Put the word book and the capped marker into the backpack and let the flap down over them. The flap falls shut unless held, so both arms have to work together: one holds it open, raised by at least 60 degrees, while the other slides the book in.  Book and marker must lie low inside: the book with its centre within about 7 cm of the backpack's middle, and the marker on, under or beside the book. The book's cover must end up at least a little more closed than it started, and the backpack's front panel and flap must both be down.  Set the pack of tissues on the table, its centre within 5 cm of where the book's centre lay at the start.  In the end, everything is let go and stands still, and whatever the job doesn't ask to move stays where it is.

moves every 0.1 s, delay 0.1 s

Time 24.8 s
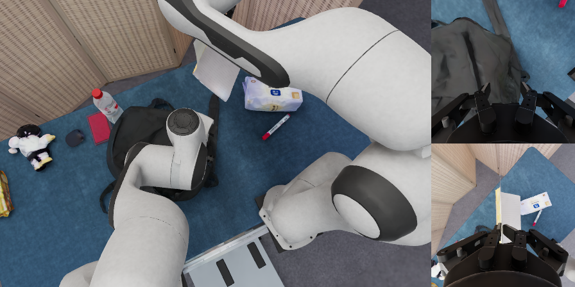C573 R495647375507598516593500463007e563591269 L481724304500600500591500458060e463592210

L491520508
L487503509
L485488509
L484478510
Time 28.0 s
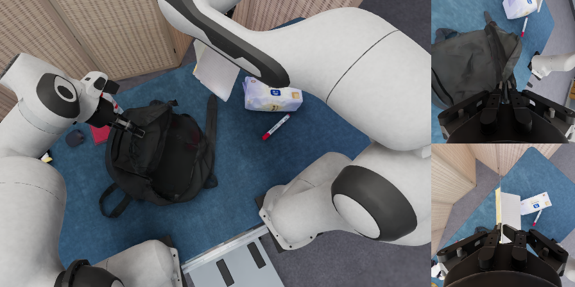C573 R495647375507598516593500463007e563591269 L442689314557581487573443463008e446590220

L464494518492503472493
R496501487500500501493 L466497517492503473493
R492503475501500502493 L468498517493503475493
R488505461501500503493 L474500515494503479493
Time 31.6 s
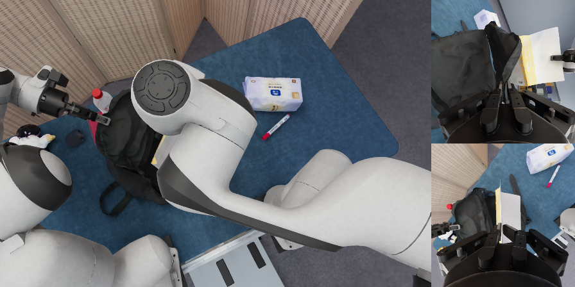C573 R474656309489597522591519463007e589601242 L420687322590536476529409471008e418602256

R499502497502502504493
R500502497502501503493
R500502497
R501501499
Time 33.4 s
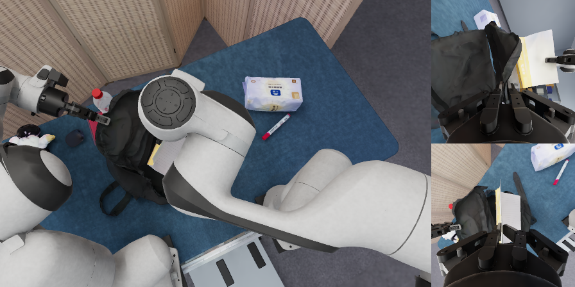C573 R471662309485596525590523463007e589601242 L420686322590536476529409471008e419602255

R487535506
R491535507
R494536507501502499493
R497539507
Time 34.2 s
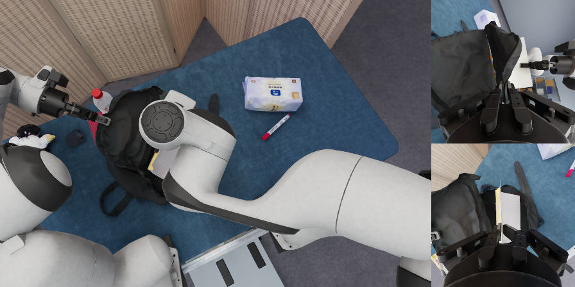C573 R466688310486596523590522462007e578596248 L420686322590536476529409471008e419602255

R489539511504501503493
R484539511504500505493
R484540512505500504493
R487544511505501504493
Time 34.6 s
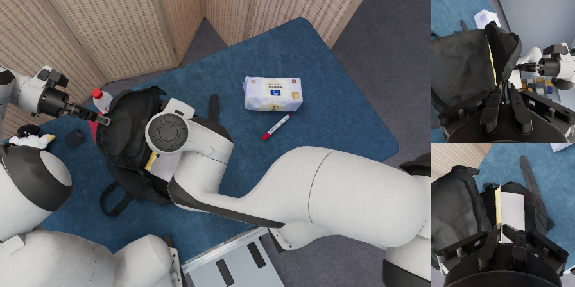C573 R461697312480594526588529463007e572594250 L420686322590536476529409471008e419602255

R491546511505501504493
R493548510504502505493
R493548509503502506493
R495548508503502504493
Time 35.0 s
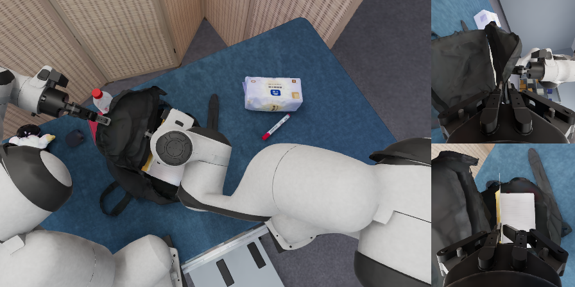C573 R457710313473591533586538466007e560592254 L420686322590536476529409471008e419602255

R497549506
R499547506501501500493
R500544506501501499493
R500530508
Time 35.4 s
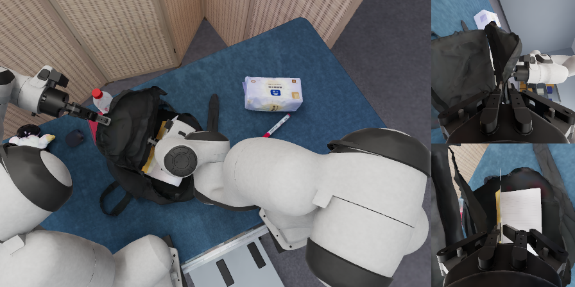C573 R455722313471589535585541467007e547593256 L420686322590536476529409471008e419602255

R500518508e474505505
R507514508497501497514
R514513507493501496511
R521517504491501491516
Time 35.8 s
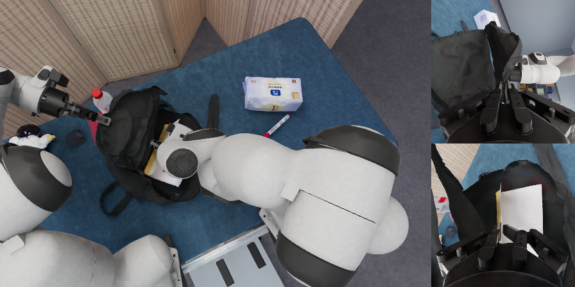C573 R456728314471590534585540465016e540594260 L420686322590536476529409471008e419602255

R525523498490500485508
R521527493490499482506
R515528490490499481500
R500500500500500500500
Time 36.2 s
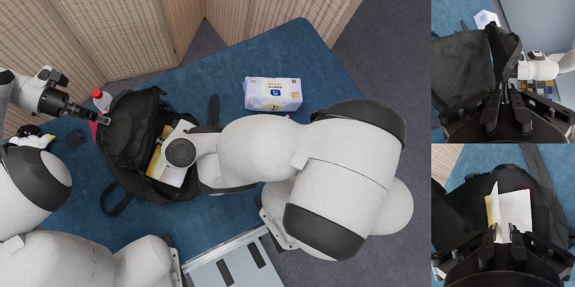C573 R462733314482594528588528462024e542592267 L420686322590536476529409471008e419602255

R500500500500500500500
R502498503
R506500503
R506500503
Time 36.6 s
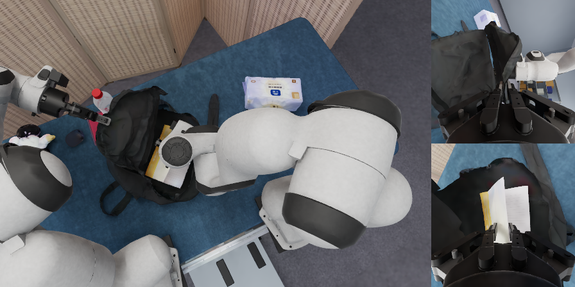C573 R462734313482595526588527461024e542592270 L420686322590536476529409471008e419602255

R506500503
R506500503
R508487502
R509473502
R513452501503499498500
R517434499504498499500
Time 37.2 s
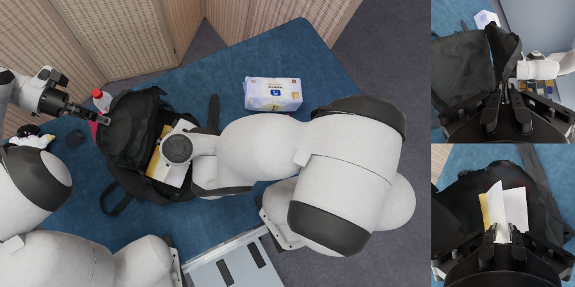C573 R463732313484596524588525459024e545592266 L420686322590537476529409471008e419602255

R525423500503499499500
R533420501
R542438507500501500520
R548458512498502499520
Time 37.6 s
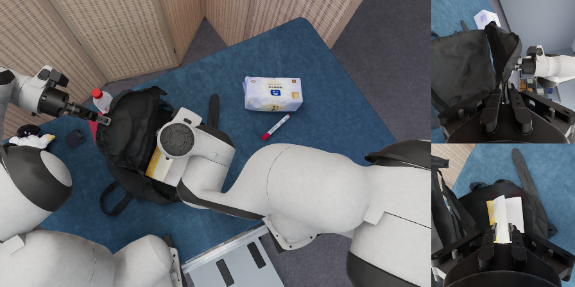C573 R468711315485595526588525459026e563593251 L420686322590537476529409471008e419602255

R552476514496503499516
R539490509495502498508
R537497509494502498500
R537500511493502498500
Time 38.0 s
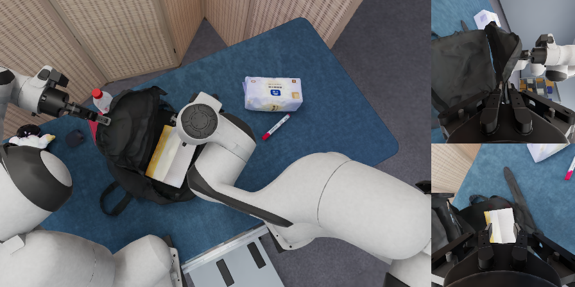C573 R480703320486596526586525455044e578597242 L420686322590537476529409471008e419602255

R542501516493503498500
R534501513494502498500
R537501515494503498500
R539501515494503498500
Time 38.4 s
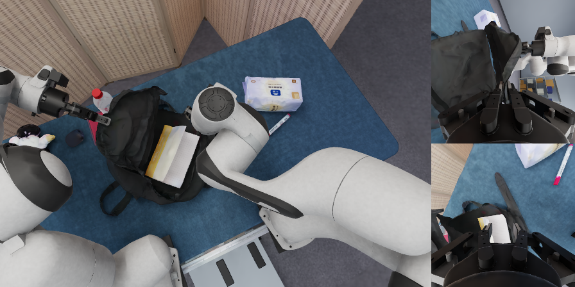C573 R490703325488597521584521450044e581599241 L420686322590537476529409471008e419602255

R545501518493504498500
R537501514495503498500
R539502513495503498500
R542503512495503498500
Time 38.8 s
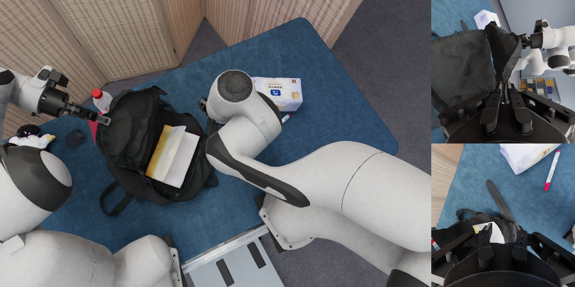C573 R500704330490598516582518445044e582600239 L420686322590537476529409471008e419602255

R548504514494503497500
R540503511495502498500
R541505510495502498500
R543506508495503498500
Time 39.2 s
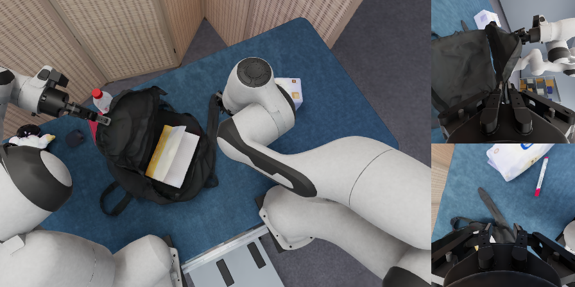C573 R511705334491599512579514440044e582600237 L420686322590537476529409471008e419602255

R549508509494503497500
R540506506495502498500
R541507505495502498500
R544509504494503498500
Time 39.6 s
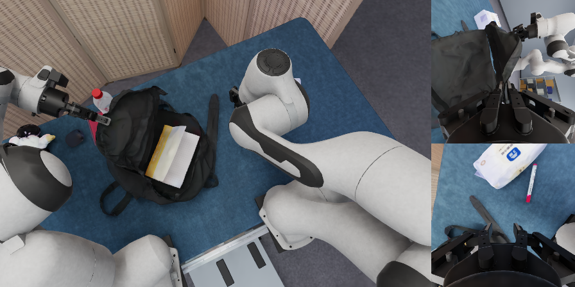C573 R522707337492599507576511436044e581601236 L420686322590537476530409471008e419602255

R550511504493503498500
R541509503494502498500
R540512503494502498500
R541516504494502498500
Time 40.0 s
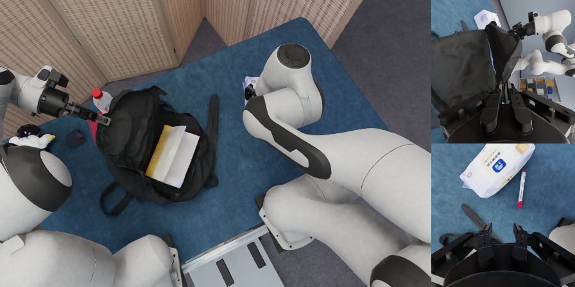C573 R533709339492600504573508432044e579601235 L420687322590537476530409471008e419602255

R546520505493503498500
R538518504493502498500
R535525504494501498500
R532531506495500498500
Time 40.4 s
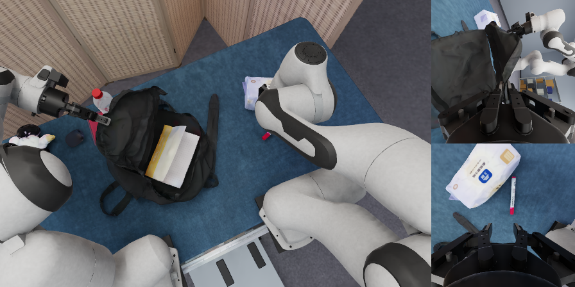C573 R543713340492600499569505428044e577599237 L420687322590537476530409471008e419602255

R534538508495501498500
R527533506496500498500
R523538505497499498500
R518539505498499498500
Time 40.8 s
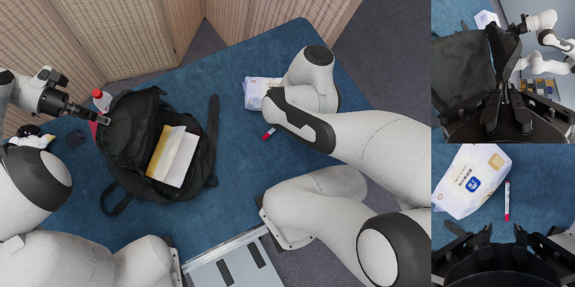C573 R550721341492600496568502426044e574596245 L420687322590537476530409471008e419602255

R517540504498498498500
R516537502498498498500
R514530502498498498500e494493543
R512526502
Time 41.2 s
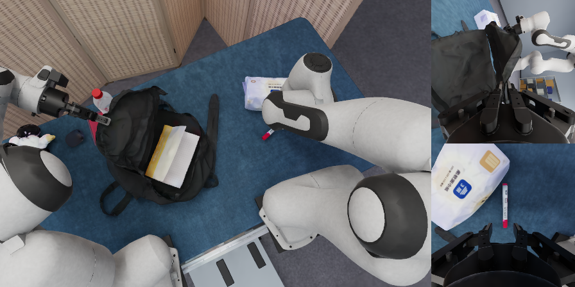C573 R554732342493600495567501426044e571592257 L420687322590537476530409471008e419602255

R509522503
R506519503
R505518502
R505516502
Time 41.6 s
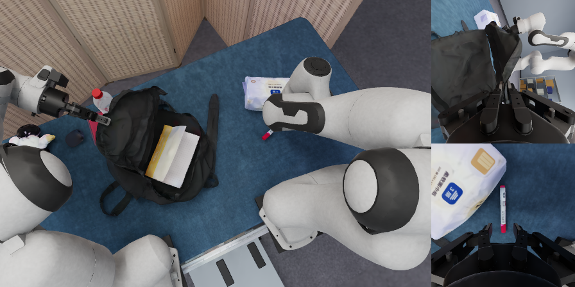C573 R555736342493600495567501426044e570591263 L420687322590537476530409471008e419602255

R505516502
R505516502
R504514501
R503511501
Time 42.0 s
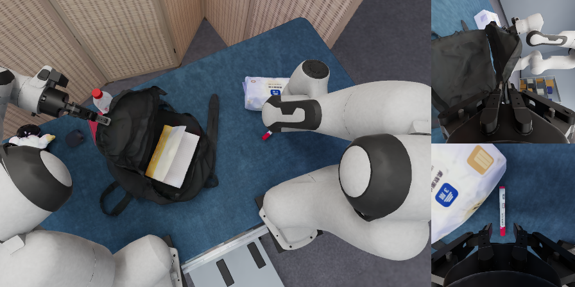C573 R556739342494600495568500426044e569591267 L420687322590537476530409471008e419602255

R502509501
R502507502
R502505502
R502505502
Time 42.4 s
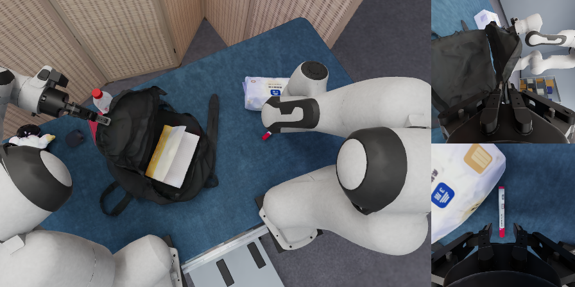C573 R556740342495600495568500427044e568591269 L420687322590537476530409471008e419602255

R502505502
R501504502
R501503502
R501502502
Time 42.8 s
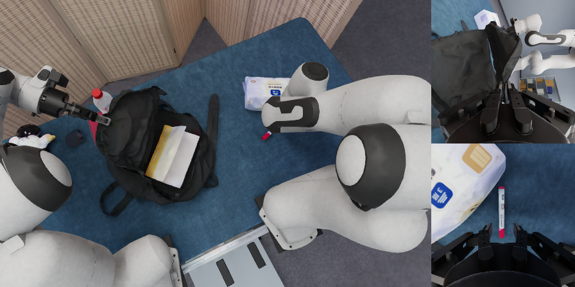C573 R556741342494600494569500427044e568591271 L420687322590537476530409471008e419602255

R501500502
hold
hold
hold
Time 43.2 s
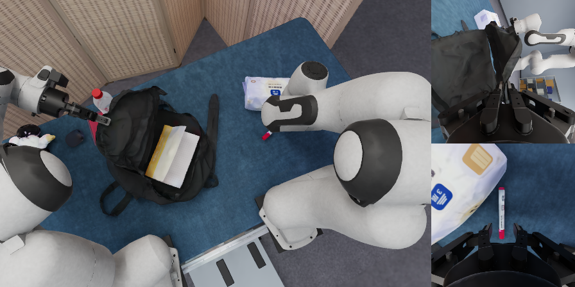C573 R557741342494600494569500427044e568591272 L420687322590537476530409471008e419602255

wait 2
R498508499
R497517498
R496528497499500501500
R497536495
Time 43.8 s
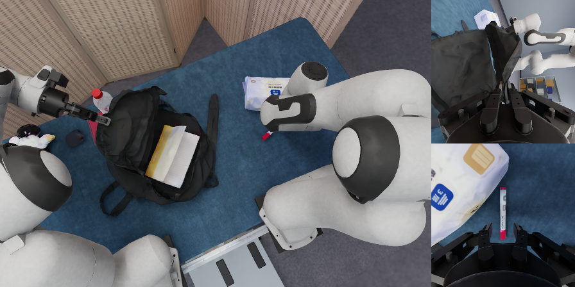C573 R556743343493600495568501427044e566591275 L420687322590537476530409471008e419602255

R499539495
R501538495
R503531498499499497490
R503524501499499497490
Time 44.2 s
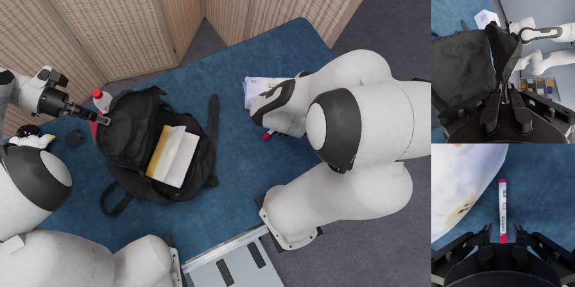C573 R554752341490599494567502426042e559593288 L420687322590537476530409471008e419602255

R502516503499499497493
R501511504
R501506503500499499466
R500500500500500500466
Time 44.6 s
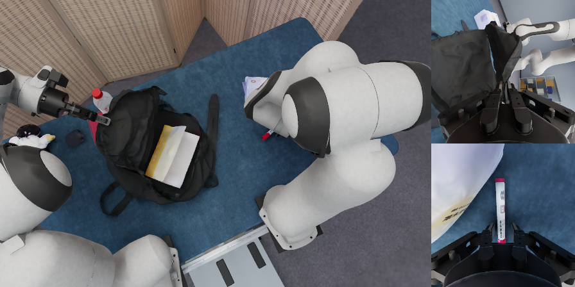C573 R555757340492599493567500426033e552595295 L420687322590537476530409471008e419602255

R500500500500500500469
R498498501500499500478
R496498503500498499486
R495498503500498499486e500500499
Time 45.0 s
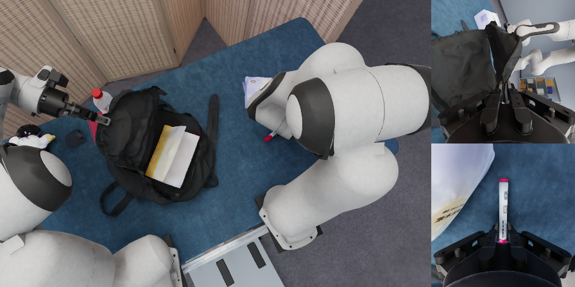C573 R556756339491599493566501425014e553595294 L420687322590537476530409471008e419602255

R495498504500499500486
R496498504
R497499502
R498499500
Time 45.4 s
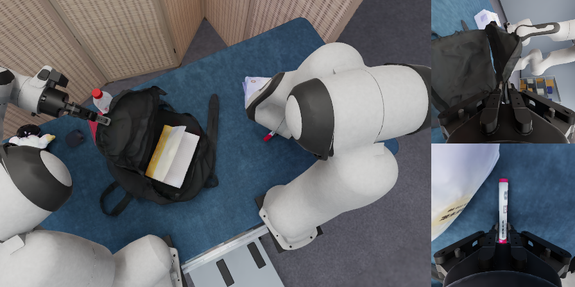C573 R556756340492599494567501426014e553595294 L420687322590537476530409471008e419602255

R498500499
R498500499
R497488499498500505490
R496477498497500511490
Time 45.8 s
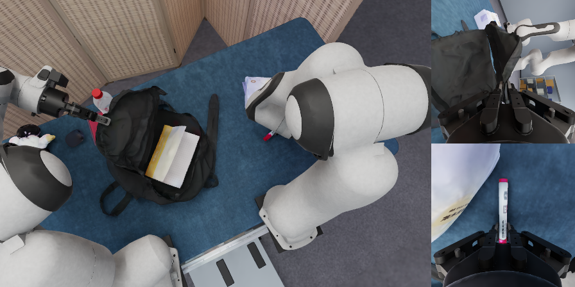C573 R556756340492599493567500426014e554594293 L420687322590537476530409471008e419602255

R494463498497501512490
R491452498498502511490
R488443497499502504490
R486439495499502498490
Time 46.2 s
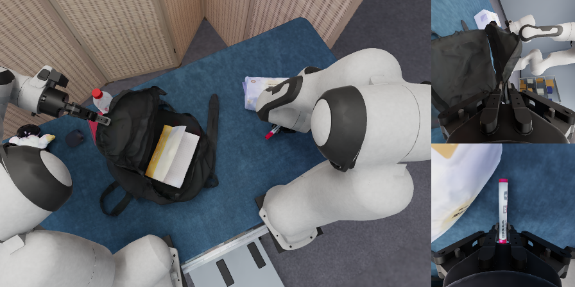C573 R556747340487598487568499427014e564592281 L420687322590537476530409471008e419602255

R480437494500501496490
R476437493500500495490
R468437493501500497490
R463438494501499497490
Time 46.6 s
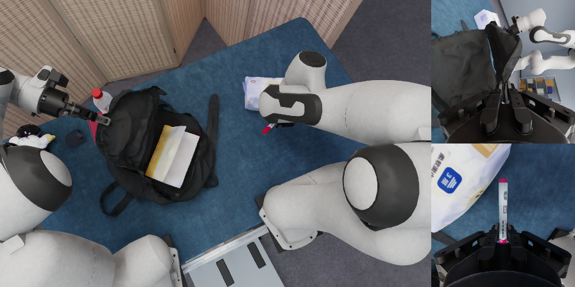C573 R549732339491599485568495427014e571592263 L420687322590537476530409471008e419602255

R456442492
R448446490
R446458487501499500490
R447468484
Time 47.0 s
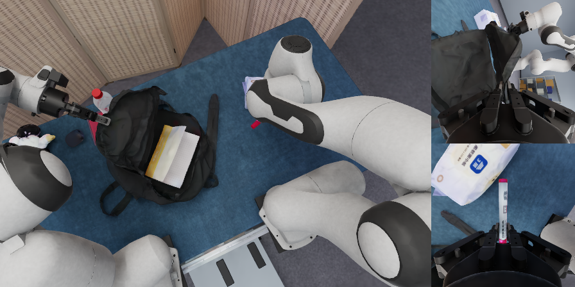C573 R537716339495599487568494427014e574594249 L420687322590537476530409471008e419602255

R451476483499499501490
R452483481
R452488480498499502490
R452490479
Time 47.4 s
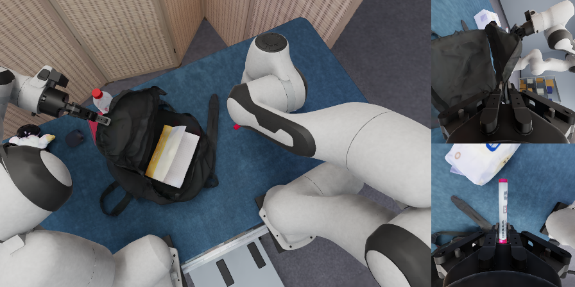C573 R522710335495599488569495428014e576595247 L420687322590537476530409471008e419602255

R452493478498499501490
R452495479
R451497480498499500490
R451498481
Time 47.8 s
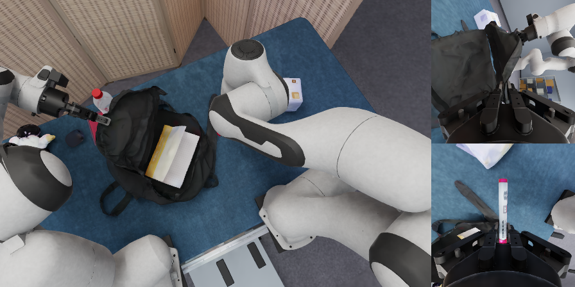C573 R509708328495599488570495429014e576595248 L420687322590537476529409471008e419602255

R450499482498499500490
R449500483
R447501484498499501490
R446502485
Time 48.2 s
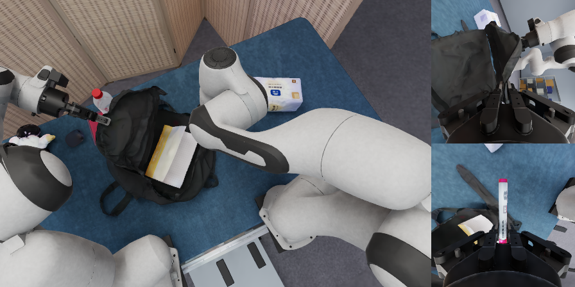C573 R496707322497599488571494430014e573594252 L420687322590537476529409471008e419602255

R446503485
R448507485498499501490
R451509487
R457511489
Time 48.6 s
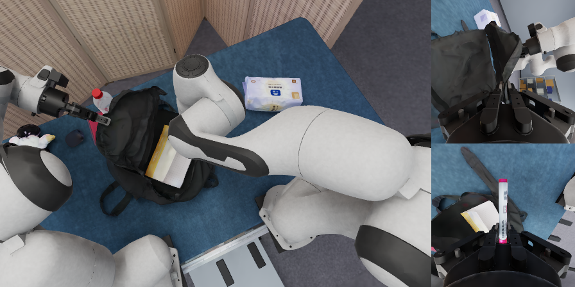C573 R482707317497599488572493431014e567592257 L420687322590537476529409471008e419602255

R462511491
R471509493
R475508495
R478507495
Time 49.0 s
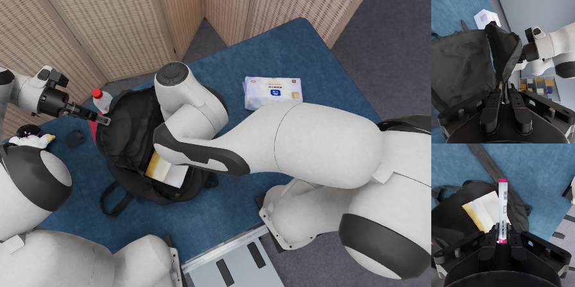C573 R474710314498599487573492432014e561591262 L420687322590537476529409471008e419602255

R480506495499501503490
R481506495499501503490
R482506495
R483506495
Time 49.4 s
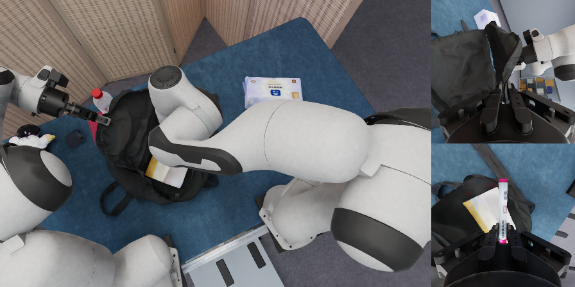C573 R470712314498599487573493432014e558591264 L420687322590537476529409471008e419602255

R483506495
R485505496
R487503497
R489502498
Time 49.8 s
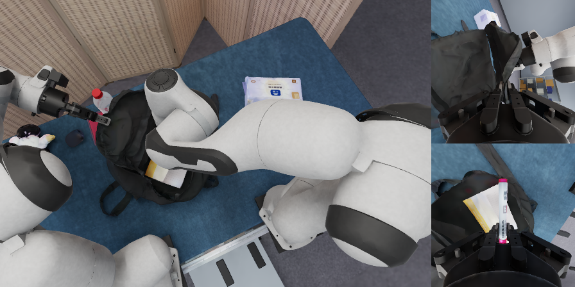C573 R468713313498599487573493432014e556591265 L420687322590537476529409471008e419602255

R490501498
R491501498
R492501498
R493501498
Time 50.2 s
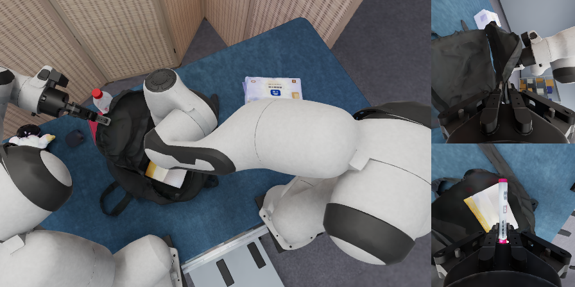C573 R467713313497599487572493431014e556591266 L420687322590537476529409471008e419602255

R496501499
hold
hold
R501499502
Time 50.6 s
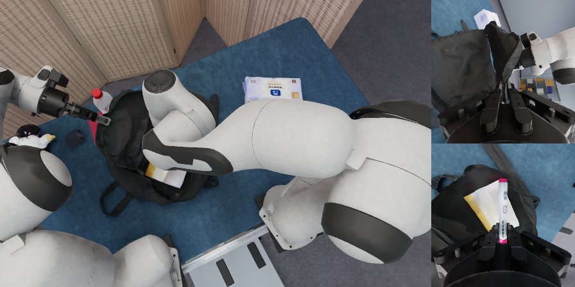C573 R465714312496599486572493431014e555591266 L420687322590537476529409471008e419602255

R501499502
R501499502
hold
hold
hold
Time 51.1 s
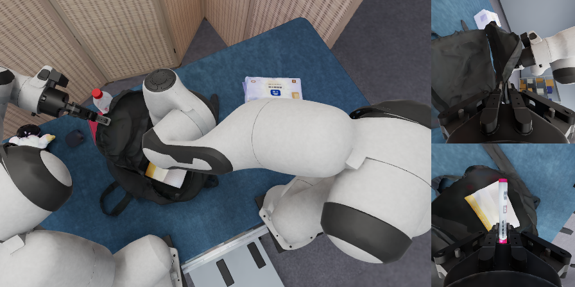C573 R465713312496599486572494431014e555591267 L420687322590537476529409471008e419602255

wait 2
R500511498
R499522497
R497537496
R497548495
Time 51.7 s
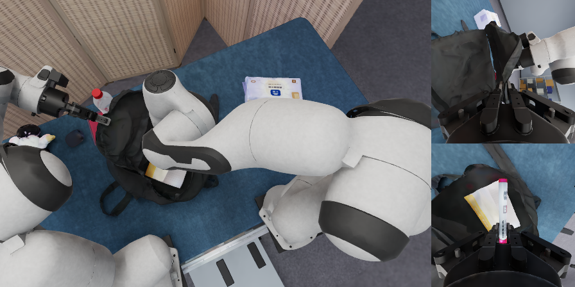C573 R464717312495599486572494431014e552591269 L420687322590537476529409471008e419602255

R498549494
R498550494
R497548495
R497536496
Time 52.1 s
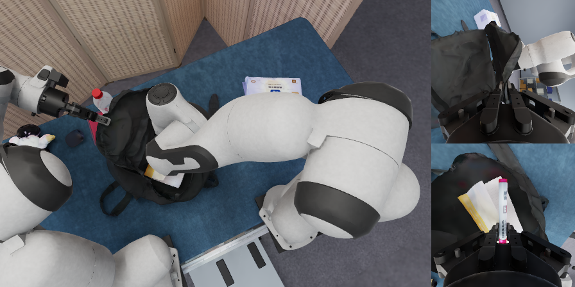C573 R464729311496599486572493431014e545592274 L420687322590537476529409471008e419602255

R498531497
R498527498
R498519498
R497518498
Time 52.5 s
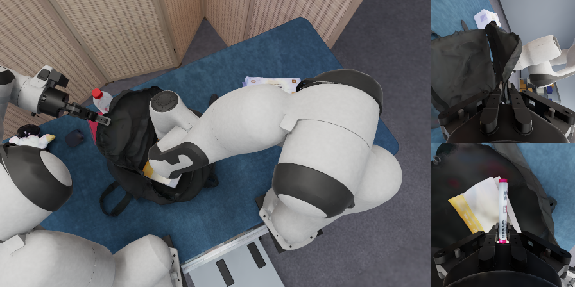C573 R463739311496599485572493431014e538594281 L420687322590537476529409471008e419602255

R497517498
R497517498
R497514498
R497513498
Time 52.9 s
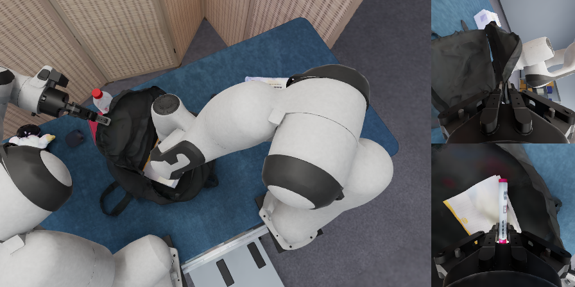C573 R463743311496599485571493430014e535596283 L420687322590537476529409471008e419602255

R497512499
R496511499
R496512499
R496512499
